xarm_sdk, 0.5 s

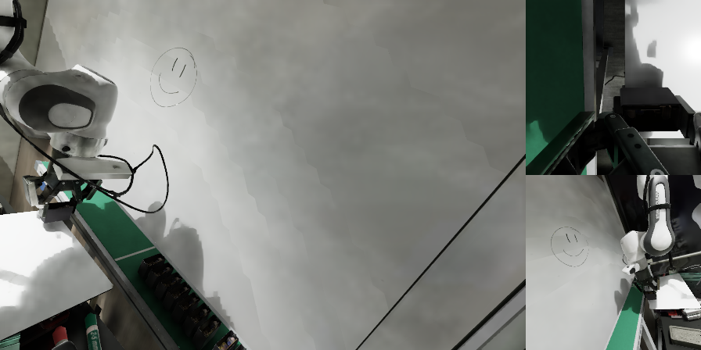R 355 104 89, -1 0 -100, -100 2 1, 50. Camera 92 -425 511, 91 34 -23, 41 -79 45
arm.set_servo_cartesian([354.7, 104.5, 89.3, 179.3, -0.2, -91.0])
arm.set_gripper_position(482)

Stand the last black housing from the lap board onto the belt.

arm.set_servo_cartesian([428.6, -42.0, 97.1, 179.4, 0.2, -92.8])
arm.set_gripper_position(97)
